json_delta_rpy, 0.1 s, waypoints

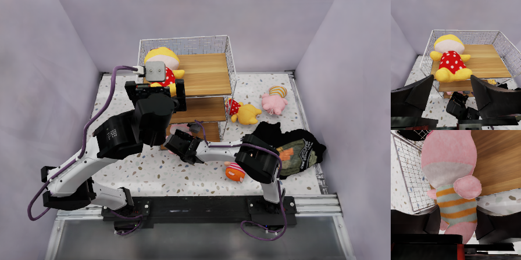R 268 82 52, 71 13 -69, -21 -90 -39, 63. L 247 102 489, 99 1 -13, 1 -100 3, 89. Camera -150 6 980, 47 0 -88, -1 -100 -1

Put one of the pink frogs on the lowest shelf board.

{"right": {"position": {"x": 27.8, "y": 18.4, "z": 14.3}, "rotation": {"roll": 4.1, "pitch": -2.5, "yaw": -1.6}, "grip": 0.26}, "left": {"position": {"x": -0.1, "y": 0.2, "z": -0.7}, "rotation": {"roll": 0.0, "pitch": 0.4, "yaw": 0.0}}}
